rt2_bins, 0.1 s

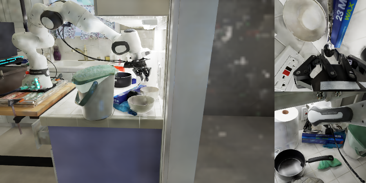R 760 -50 102, 28 27 -92, -86 49 -12, 33. Camera 754 -1189 396, -4 95 -32, 100 4 0

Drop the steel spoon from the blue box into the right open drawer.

0 128 128 128 128 128 129 255
